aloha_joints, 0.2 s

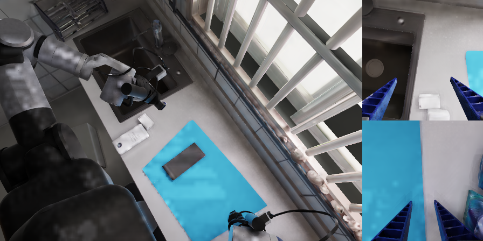R joints -31 -49 32 -111 -48 94 -39, 334 -236 28, 15 -1 -99, -7 -100 0, 42. L joints -11 101 -27 -134 52 54 18, 335 364 133, 45 8 -89, 17 -99 0, 101. Camera 213 -23 978, 17 27 -95, 85 -53 0
[-0.190, 1.760, -0.467, -2.341, 0.906, 0.938, 0.308, 0.98, -0.548, -0.847, 0.565, -1.942, -0.835, 1.638, -0.674, 0.41]

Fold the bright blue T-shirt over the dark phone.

[-0.145, 1.823, -0.461, -2.321, 0.900, 0.848, 0.289, 0.98, -0.546, -0.858, 0.587, -1.929, -0.842, 1.608, -0.665, 0.40]
